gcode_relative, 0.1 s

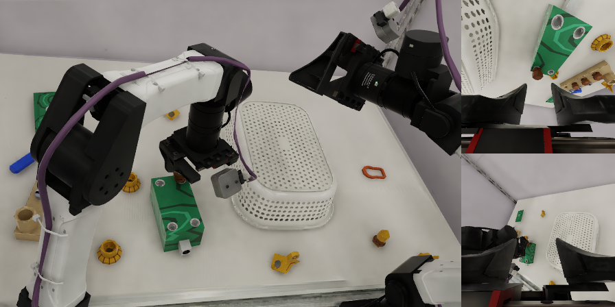R 310 -124 323, 85 45 -27, 29 -83 -47, 91. L 285 83 126, -1 0 -100, -52 85 0, 57. Camera -249 190 731, 66 -24 -71, -15 -97 19

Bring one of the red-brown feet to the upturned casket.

T2 G91 G1 X1.2 Y-0.4 Z-2.9 A-0.5 B-0.1 C5.6 S56.2
